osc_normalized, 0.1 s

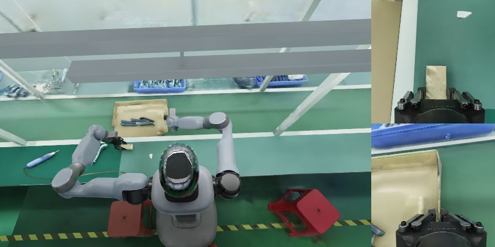R 638 129 13, 62 24 -75, 10 -97 -22, 10. L 366 442 19, 0 -33 -94, -100 0 0, 40. Camera -116 -27 1304, 46 0 -89, -3 -100 -2

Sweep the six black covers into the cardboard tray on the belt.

[-0.005, 0.006, -0.001, 0.000, 0.000, 0.000, 0.33, 0.000, 0.000, 0.000, 0.000, 0.000, 0.000, -0.20]
